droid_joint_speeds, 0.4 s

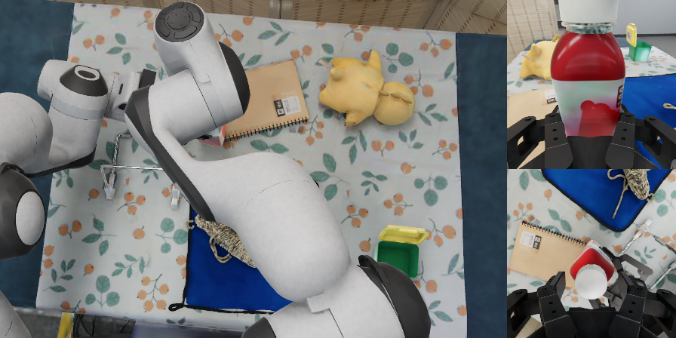R joints 23 17 8 -104 -5 119 128, 538 59 234, -2 -5 -100, -65 76 -2, 62. L joints 22 35 -19 -117 -67 112 101, 543 69 114, -4 -94 -34, -100 4 1, 47. Camera 158 -77 1356, 23 3 -97, 13 -99 0

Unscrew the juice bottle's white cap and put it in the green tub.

[0.02, 0.00, -0.01, 0.00, 0.00, 0.00, -0.01, 0.96, 0.00, 0.00, 0.00, 0.00, 0.01, 0.00, 0.00, 0.91]
